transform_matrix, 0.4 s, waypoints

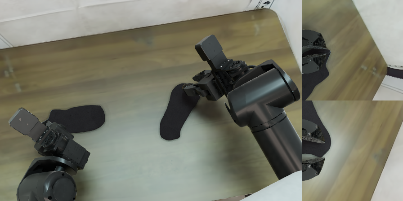R 547 -123 49, 49 29 -82, 53 -85 1, 33. L 480 332 30, 54 45 -71, 71 -70 9, 9. Camera 156 65 880, 39 -7 -92, -17 -99 0
right matrix: 0.696 0.529 0.485 0.547 0.440 -0.849 0.293 -0.123 0.567 0.010 -0.824 0.049; gripper: 0.033
left matrix: 0.459 0.709 0.536 0.480 0.550 -0.700 0.455 0.332 0.697 0.086 -0.712 0.030; gripper: 0.009

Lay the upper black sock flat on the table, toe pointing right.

right matrix: 0.727 0.458 0.511 0.548 0.377 -0.889 0.261 -0.125 0.574 0.003 -0.819 0.045; gripper: 0.034
left matrix: 0.450 0.713 0.538 0.482 0.551 -0.696 0.461 0.342 0.703 0.089 -0.706 0.025; gripper: 0.000
